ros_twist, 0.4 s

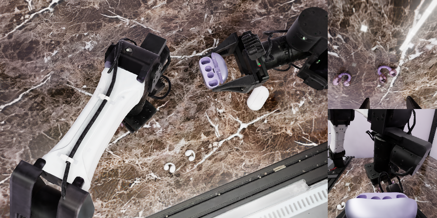R 272 -61 182, 8 100 -3, 100 -8 -1, 64. L 273 138 58, -11 27 -96, -91 -42 -1, 44. Camera 135 98 757, 18 -7 -98, -37 -93 0

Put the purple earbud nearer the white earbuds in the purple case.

right_twist: {linear: {x: 0.000, y: 0.000, z: 0.000}, angular: {x: 0.00, y: 0.00, z: 0.00}}
right_gripper: {position: 0.023}
left_twist: {linear: {x: 0.003, y: 0.001, z: 0.001}, angular: {x: 0.02, y: -0.01, z: 0.60}}
left_gripper: {position: 0.044}
